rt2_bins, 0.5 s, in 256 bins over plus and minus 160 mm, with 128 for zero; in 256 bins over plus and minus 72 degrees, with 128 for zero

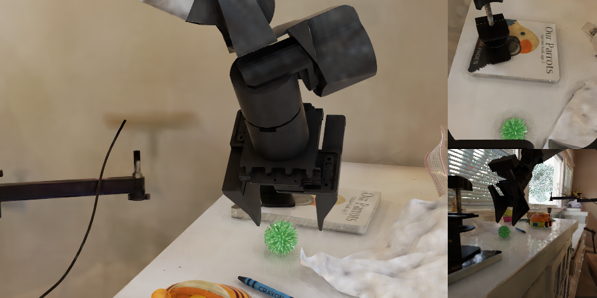R 489 118 50, 24 65 -72, 95 -31 4, 66. Camera 421 -465 253, 0 98 -21, 100 0 0

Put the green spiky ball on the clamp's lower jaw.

0 132 131 122 128 127 128 27
